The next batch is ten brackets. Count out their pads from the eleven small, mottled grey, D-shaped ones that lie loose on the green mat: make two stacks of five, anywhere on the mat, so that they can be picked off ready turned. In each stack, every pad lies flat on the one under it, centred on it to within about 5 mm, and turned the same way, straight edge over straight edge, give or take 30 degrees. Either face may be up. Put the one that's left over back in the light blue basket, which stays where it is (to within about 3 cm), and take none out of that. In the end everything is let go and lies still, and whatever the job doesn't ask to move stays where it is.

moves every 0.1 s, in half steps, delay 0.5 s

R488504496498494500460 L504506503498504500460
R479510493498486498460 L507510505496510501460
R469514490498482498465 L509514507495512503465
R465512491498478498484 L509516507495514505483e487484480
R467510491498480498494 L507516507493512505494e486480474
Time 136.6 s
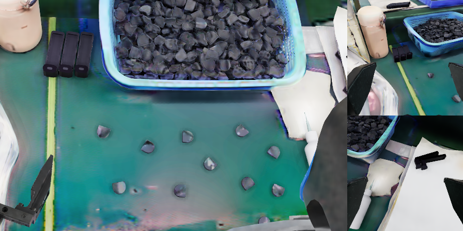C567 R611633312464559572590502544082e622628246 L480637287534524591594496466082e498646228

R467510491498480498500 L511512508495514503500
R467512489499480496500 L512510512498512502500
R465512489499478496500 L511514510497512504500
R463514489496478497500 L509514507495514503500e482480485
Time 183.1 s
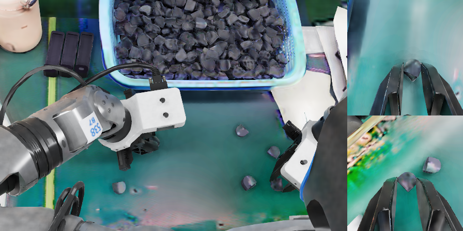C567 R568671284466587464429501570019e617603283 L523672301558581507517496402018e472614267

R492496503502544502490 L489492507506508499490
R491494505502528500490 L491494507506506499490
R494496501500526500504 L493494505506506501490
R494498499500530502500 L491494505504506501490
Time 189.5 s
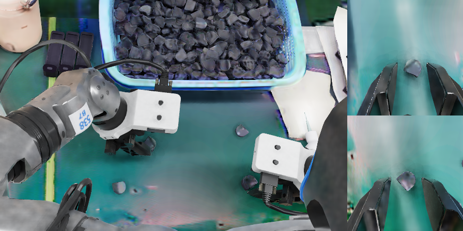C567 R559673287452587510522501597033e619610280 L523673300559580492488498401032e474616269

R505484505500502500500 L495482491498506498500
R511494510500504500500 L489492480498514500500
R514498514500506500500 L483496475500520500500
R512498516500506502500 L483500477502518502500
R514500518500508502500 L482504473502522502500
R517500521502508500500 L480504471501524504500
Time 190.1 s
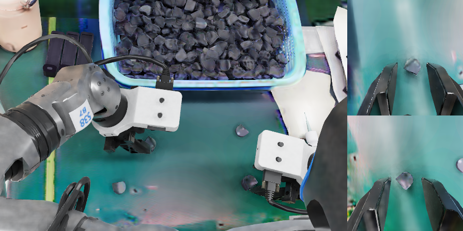C567 R559670287452587511523500597033e619608280 L522670300558581491486498401032e473614269

R517500523502508500500 L478504471499526504500
R519498523502508500500 L481504475499528504500
R519500523502510500500 L485504480499530504500
R517500521502508500500 L488504486501526504500
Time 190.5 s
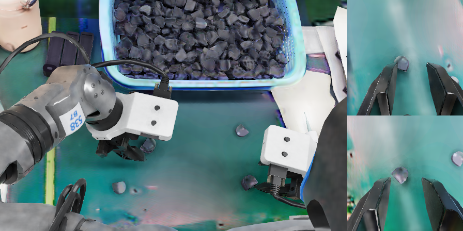C567 R561670289452587511526502597033e620606278 L520670296557581484475499403032e472613268

R513500520502508500500 L490504486502528502500
R515500520502510500500 L488504486502528502500
R514502516502508500500 L490504488502526502500
R514502514502508500500 L490504488502524502500
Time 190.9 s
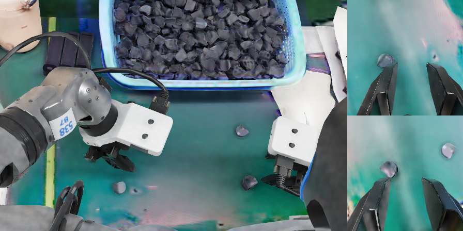C567 R564670292453587514531502595033e621605277 L517670292552582475459498409032e472613267

R512502516502508500500 L492504489502524502500
R514500516502508500500 L492504489502524502500
R510500514502506500500 L493504491502518502500
R510500514502506500500 L493504493502516502500
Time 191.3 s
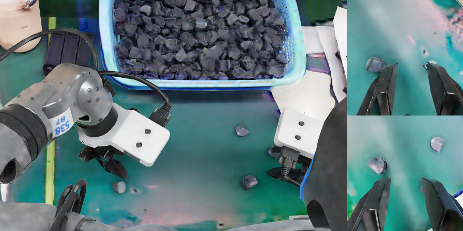C567 R566671295454587516535502594033e622604276 L515671290546583468445499417032e473614268

R508500513502506500500 L495502493502516502500
R508500513502506500500 L495502493500516502500
R510500512500506498500 L495502493500516502500
R510500512500506498500 L493502493500514500500
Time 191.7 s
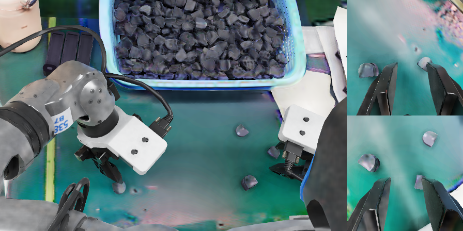C567 R568671296454587518539502592033e623604275 L514671288540584463434499425032e473614269

R509500509 L495502495502510500500
R509500509 L497502495502510500500
R509502509500504500500 L497504493500510502500
R508504511502506500500 L497504493500512500500
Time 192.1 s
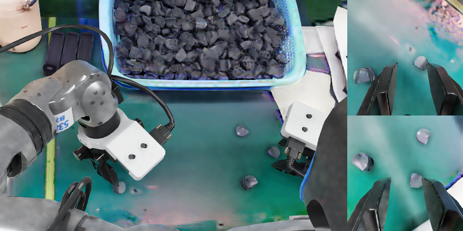C567 R569671298454587519541501591033e623604275 L513672287536584460427499432032e474615270

R508504511502506500500 L495504493500512500500
R508504511 L495504495502512500500
R508504511502504500500 L495504493500512502500
R507504509 L495504495500510502500
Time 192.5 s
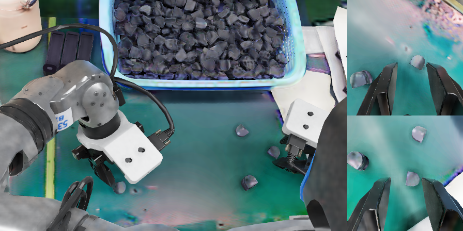C567 R570672298455587520542501591033e623604275 L513672286533585459422499437032e474615270

R505502505 L497502495500506500500
R503500505
hold
R504500503
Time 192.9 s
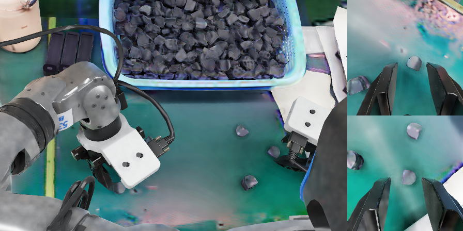C567 R571673300456587521545501589033e623604274 L512673285529585457418499443032e474616271

R504500503
hold
hold
hold
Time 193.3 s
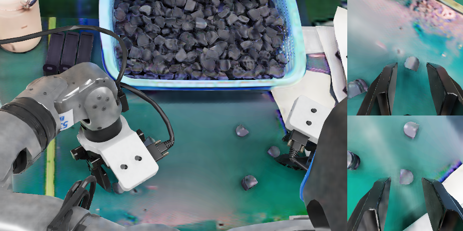C567 R571673300455587521546502589033e623604274 L511673285528586456416499445032e475616271

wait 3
R496510499 L500512498
R494522497 L503524494
R492522497 L503522494
R496520497 L502518498
R498518500 L500516500
R498514498 L502512500
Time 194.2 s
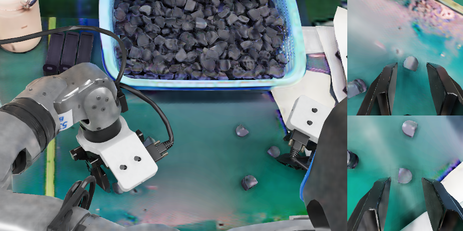C567 R572673300456587522546501589033e623605274 L511673285528585456416499445032e475616271

R500508498 L502506500
R501502496498502500478 L502502500500500500478
R499502496498502500478 L502502500500500500478
R499502496498502500487 L500502500500500502486
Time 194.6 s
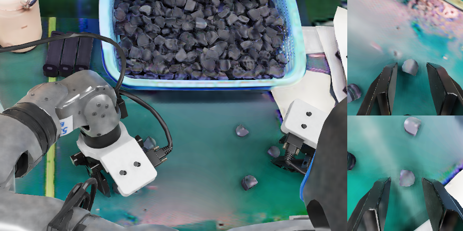C567 R571677300455587522546501589033e622607275 L511677284528586456416499445032e475617271

R499502496 L500502500500500500493
R497502495 L500502500500500500493
R499502496 L500502500500500500493
R499488496498500500506 L500490500
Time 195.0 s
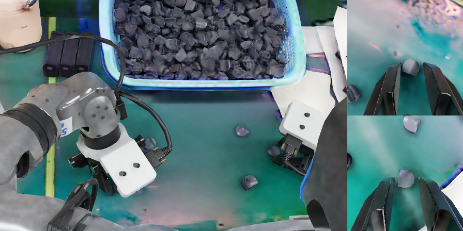C567 R571677301456587523546500589016e622608275 L512677284528586456416499445018e475618271

R499476496 L500478500
R500474498 L500476500
R497480504502496500500 L505472505500496498490
R495486503502490500500 L508472511501492496490
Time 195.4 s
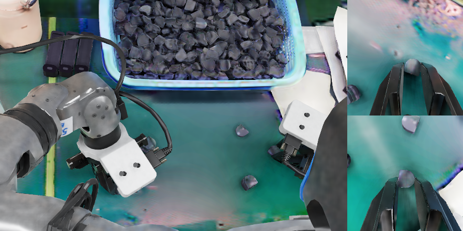C567 R571678301456587523546500589016e622607275 L512677284528586456416499445018e475618271

R496486501502480500500 L511474524501484496504
R496486499502474500500 L514478530501478496500
R500490502504478501500 L512484528500482498490
R498496500502476498500 L512486528501480496490
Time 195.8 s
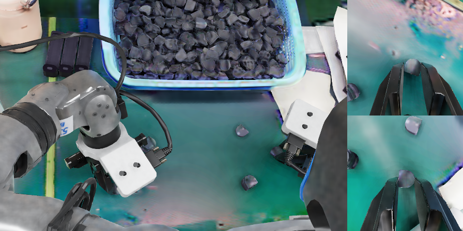C567 R571675299456587521546501589016e622605275 L511675284526586456416498445018e475617271

R498496502504474499500 L512486530503478496504
R498496502504470499500 L512484532503474496500
R500498502502480500500 L511484524503482496500
R496496499502472500500 L511486522503478496490
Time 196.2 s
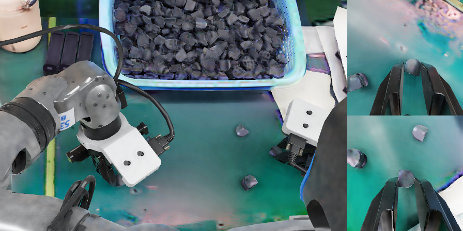C567 R570673298453587515535503594016e622604275 L512673287530586458422497438018e474615271

R491496495502464500500 L511486522503470496490
R487494492504454501500 L510486526503464496504
R489496492504454501500 L511488524503462496500
R494496497504468501500 L508490517503474496500
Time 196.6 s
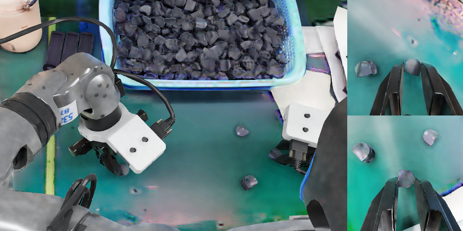C567 R569672297452587508521502598016e622604276 L513672290534586462429496429018e475615271

R494498497502470498500 L508490515501476496490
R494496497502470498500 L508490517501476496490
R494496499502468500500e495512505 L508490515501474496504
R496496497502470500500e497512504 L506490515503476496500
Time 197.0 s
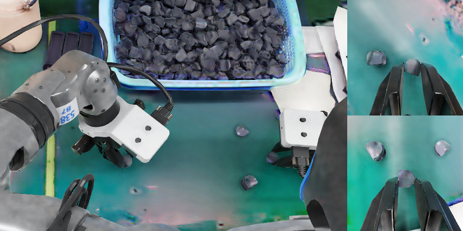C567 R567671295450587497498503600016e621604277 L514671293540586469443497418018e474614271

R492494503506472501500 L508490515503478496500
R491492505506472501500 L508490515503478496490
R493494503506478501500 L506492513503480496490
R495494503504478501500 L504492513503480496504
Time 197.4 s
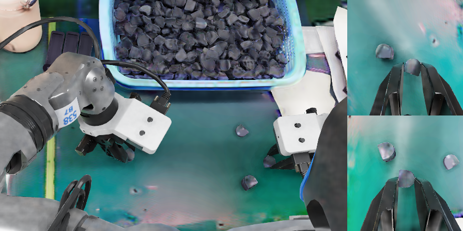C567 R566671293452587487480504598016e620604279 L514671295544586475455496411018e473614270

R496496501502476500500 L506490515503480496500
R494496499502474500500 L506490515503480496490
R496496499504476501500 L506490515502480498490
R496496499504476501500 L506490513502480498504
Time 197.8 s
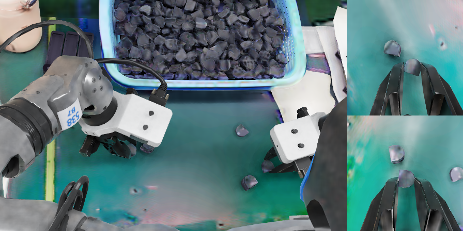C567 R565671292453586480465502594016e619606280 L515671297546586481466497406018e473613269

R494496499502476500500 L506490515500480498500
R494496499502474500500 L504490515503480496490
R496496499502476498500 L504492515503480496490
R497498504504484499500 L507490511503488496504
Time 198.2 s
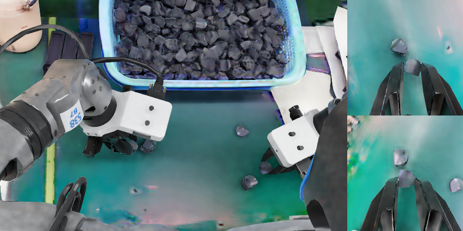C567 R564670291456586474453502588016e618606282 L515671298548587486477497403018e472613268

R499498506504492499500 L505490509503494496500
R501498506 L503492507503498496490
R499498506 L505490507
R499498506 L503492505503498496504
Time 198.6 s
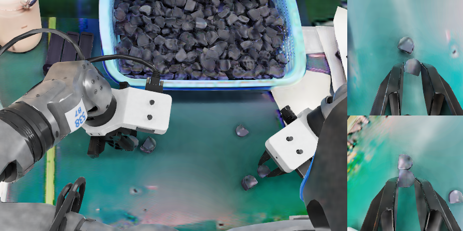C567 R563670289460586468440502580016e616607283 L516671300549587492488497401018e472612268

R499498506 L503492505
R499498504 L503494505502500498490
L502496502
L500496502500500500504
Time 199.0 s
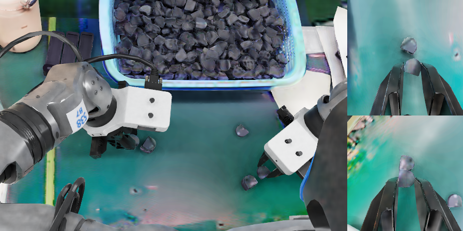C567 R563670289461586467438502579016e616607284 L516671300549587493490497401018e472612268

L500498502
L500498502500500500490
hold
L500500500500500500504
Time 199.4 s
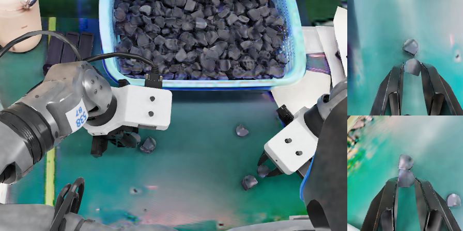C567 R563670290462587468438501578016e616607284 L516670301550586494491498400018e472612267

hold
L500500500500500500490
R496500499500502502500 L506500499500502500490
R495500495500506502500 L510502499500504500504
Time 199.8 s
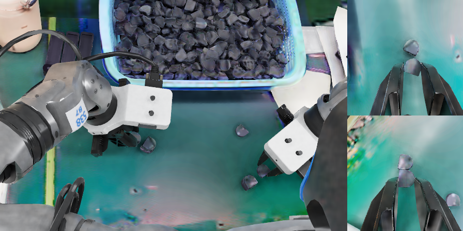C567 R563670290462587468438501578016e616607284 L516670301551586494491499400018e472612267

R491502493500508500500 L514502498500506500500
R491502491498508500500 L515504496500508500490
R493504491498508500500 L513504496500508502490
R491502491498506502500 L511506495500508502504
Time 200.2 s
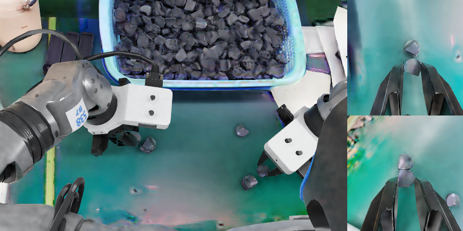C567 R563670290462587468438501578016e616607284 L516670301551586494491499400018e472612268

R493502489498506502500 L509506495500508502500
R493502489498506500500 L508506497500506502490
R493502489498506500500 L508504497500506502490
R493502491498508500500 L508504497500506502504
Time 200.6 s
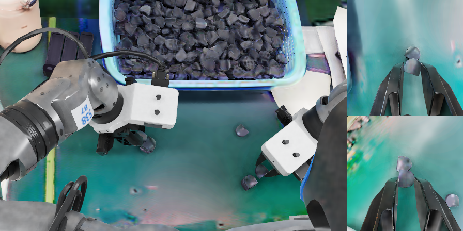C567 R562670289461587470440501580016e616607284 L519669301552585493488499401018e473613269

R493502489496506501500 L507506497501506504500
R493502489496506501500 L508506497502506502490
R495502491 L505506497
R495504491 L502508498500504502504
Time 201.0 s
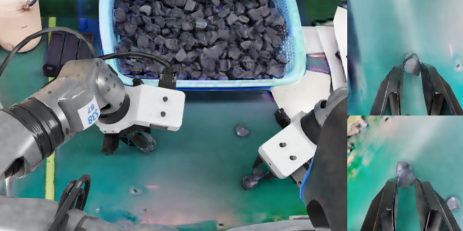C567 R561670289460587472442500582016e616607284 L521670301551585491485498401018e473614270

R497508493 L502510498
R497510493 L502512498500502502490
R499510496 L500510498
R501508496 L500508498502502502504
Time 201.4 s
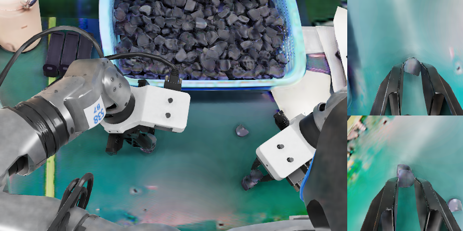C567 R560670288459587472444500583016e616607284 L522670300551586489483498401018e474614271

R501506494 L500508498
R501504494 L500506498500502502490
R501504494 L501506496
R501504494 L499506496500502502504
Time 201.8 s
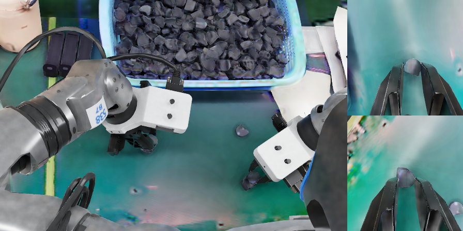C567 R560671288459587472445501583016e615608284 L523671300551586489482498402018e474615271

R501502494 L498504498
R501502496 L500502498500502500490
hold
L500500498500500500504
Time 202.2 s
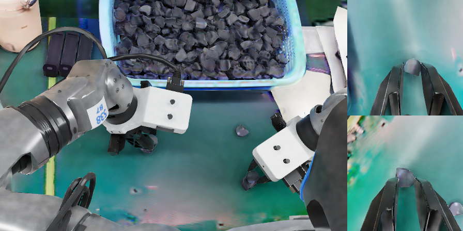C567 R559671287459587472445501583016e615608284 L523671300550586489482498402018e475615271

hold
L500502500500500500490
hold
L498500502500500500504
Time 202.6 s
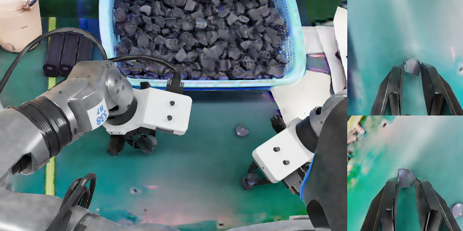C567 R560672287459586472445501584016e615609284 L523672300550586489481498402018e475615271

hold
L500500500500500500490
R500498500
R500496500 L500500500500500500504
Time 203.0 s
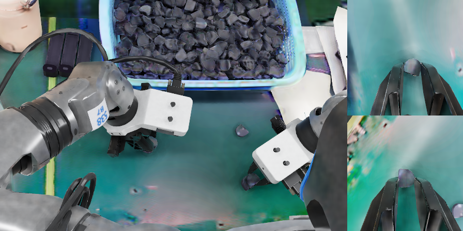C567 R560672287459586471445501584016e615609284 L522672300550586489481498402018e475615271

R500496498
R500498498 L500500500500500500490
hold
L500500500500500500504
